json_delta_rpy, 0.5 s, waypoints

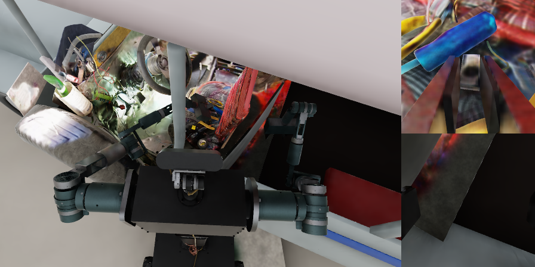R 433 -406 137, 3 2 -100, 4 -100 -2, 80. L 631 -80 42, 23 -64 -73, -96 -29 -5, 14. Camera -170 -35 1263, 47 2 -88, 5 -100 1

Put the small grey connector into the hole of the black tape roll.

{"right": {"position": {"x": 0.0, "y": 0.1, "z": 0.0}}, "left": {"position": {"x": -1.0, "y": 8.2, "z": 77.4}, "rotation": {"roll": 0.2, "pitch": -0.2, "yaw": 0.0}, "grip": 0.05}}
